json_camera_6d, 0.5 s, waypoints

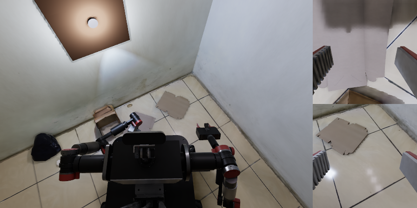R 346 156 1225, -4 -39 92, 100 -3 3, 70. L -190 260 1447, -6 60 80, -35 73 -58, 61. Camera 1490, 0 -48 -88
{"right": {"position": [0.346, 0.156, 1.225], "rotation": [-0.021, -0.920, -0.391, 0.999, -0.035, 0.028], "gripper": 0.070}, "left": {"position": [-0.190, 0.260, 1.447], "rotation": [0.936, 0.310, -0.165, -0.346, 0.734, -0.584], "gripper": 0.061}}

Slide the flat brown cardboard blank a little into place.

{"right": {"position": [0.349, 0.156, 1.224], "rotation": [-0.021, -0.920, -0.392, 0.999, -0.035, 0.028], "gripper": 0.070}, "left": {"position": [-0.193, 0.277, 1.454], "rotation": [0.937, 0.308, -0.164, -0.342, 0.718, -0.606], "gripper": 0.060}}
